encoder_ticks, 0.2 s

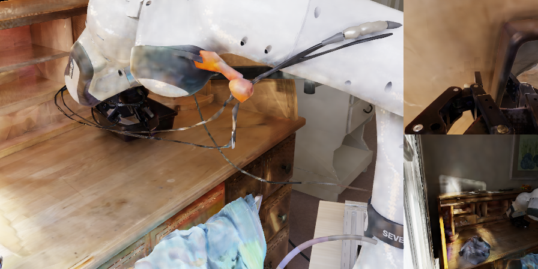R joints 18 72 -62 -92 47 137 80, 573 -432 212, -11 -41 -90, 79 -59 17, 35. Camera 108 661 715, 26 -88 -40, -96 -28 0
2250,2863,1347,1007,2585,3605,2960,35

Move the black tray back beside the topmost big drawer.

2255,2857,1341,1004,2585,3604,2958,34
